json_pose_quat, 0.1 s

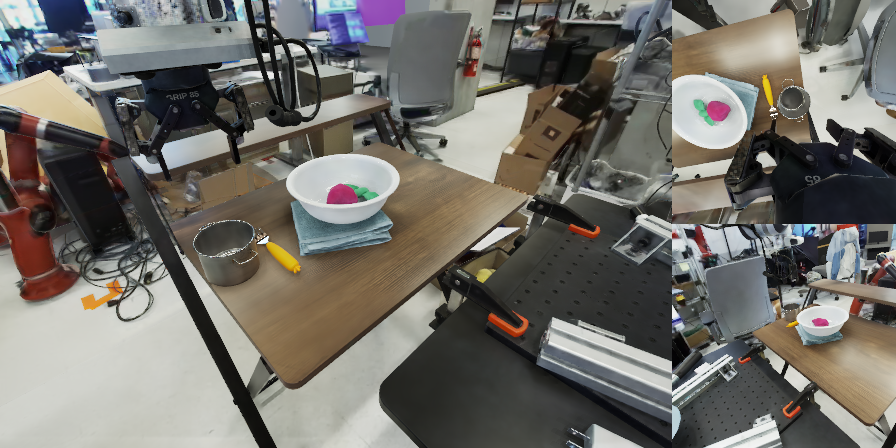R 640 334 180, 1 0 -100, 18 98 0, 87. Camera 204 454 379, 63 -51 -58, -64 -77 -3
{"arm": {"position": [0.640, 0.334, 0.180], "rotation": [0.003, 0.088, 0.996, -0.002], "gripper": 0.087}}

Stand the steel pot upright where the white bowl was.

{"arm": {"position": [0.642, 0.334, 0.181], "rotation": [0.001, 0.087, 0.996, -0.002], "gripper": 0.086}}
